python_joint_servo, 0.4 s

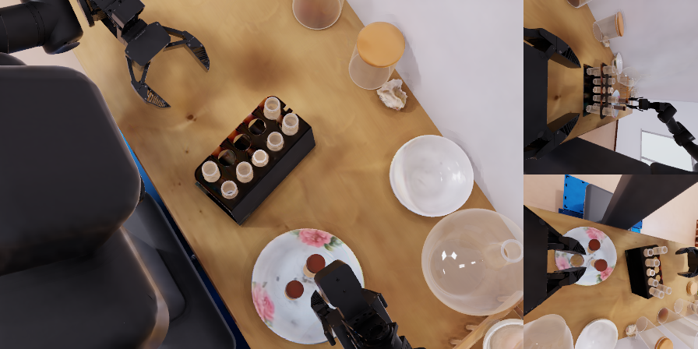R joints -51 -80 85 -125 -19 22 42, 282 -219 118, -3 47 -88, 100 7 0, 28. L joints 21 33 0 -81 17 -30 -70, 265 207 81, 26 -93 -28, -96 -27 0, 94. Camera 162 -205 1203, 11 19 -97, 86 -51 0
right.servo_j([-0.886, -1.404, 1.478, -2.186, -0.335, 0.380, 0.740])
right.gripper.move(0.028)
left.servo_j([0.364, 0.579, -0.006, -1.407, 0.291, -0.517, -1.220])
left.gripper.move(0.094)

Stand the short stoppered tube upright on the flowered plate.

right.servo_j([-0.764, -1.389, 1.364, -2.169, -0.310, 0.380, 0.751])
right.gripper.move(0.000)
